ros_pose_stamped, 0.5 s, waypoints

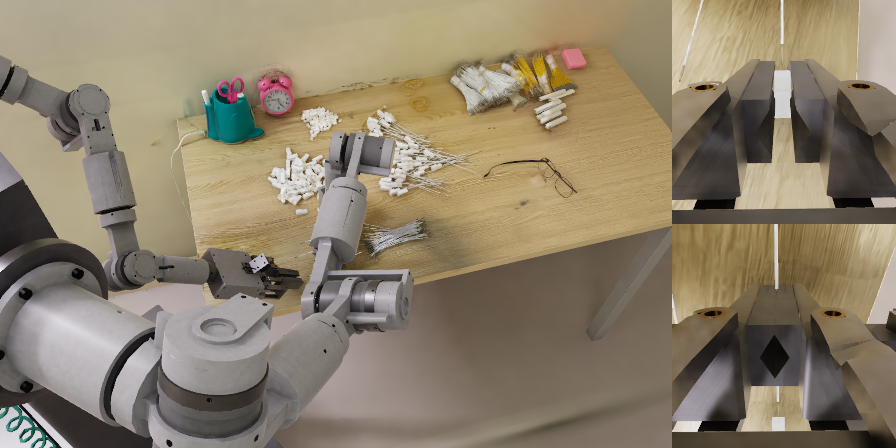R 480 -107 37, 0 0 -100, -31 -95 0, 0. L 382 -76 35, 73 -23 -65, -30 -95 0, 7. Camera -33 -652 1188, 40 43 -81, 73 -68 0
right_pose: {position: {x: 0.4804, y: -0.1072, z: 0.0366}, orientation: {x: 0.988, y: -0.155, z: 0.003, w: 0.001}}
right_gripper: {position: 0.0000}
left_pose: {position: {x: 0.3821, y: -0.0762, z: 0.0350}, orientation: {x: 0.898, y: -0.137, z: 0.414, w: 0.063}}
left_gripper: {position: 0.0074}

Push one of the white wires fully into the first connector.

right_pose: {position: {x: 0.4751, y: -0.1064, z: 0.0349}, orientation: {x: 0.988, y: -0.156, z: 0.002, w: 0.000}}
left_gripper: {position: 0.0000}
